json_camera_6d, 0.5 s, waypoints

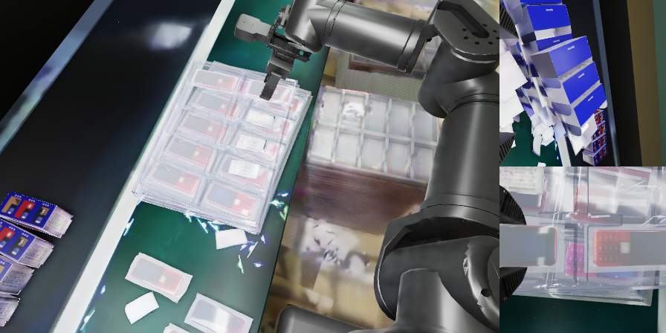R 47 -210 867, -25 37 90, 27 -86 43, 47. L -203 546 166, -69 -14 71, 54 -76 37, 94. Camera 766, 0 -45 -89
{"right": {"position": [0.047, -0.210, 0.867], "rotation": [-0.931, -0.346, -0.113, 0.268, -0.862, 0.430], "gripper": 0.047}, "left": {"position": [-0.203, 0.546, 0.166], "rotation": [-0.486, -0.640, -0.596, 0.542, -0.755, 0.369], "gripper": 0.094}}

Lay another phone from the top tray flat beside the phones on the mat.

{"right": {"position": [0.024, -0.166, 0.781], "rotation": [-0.928, -0.349, -0.130, 0.265, -0.864, 0.428], "gripper": 0.001}, "left": {"position": [-0.203, 0.546, 0.166], "rotation": [-0.486, -0.640, -0.596, 0.542, -0.755, 0.369], "gripper": 0.094}}
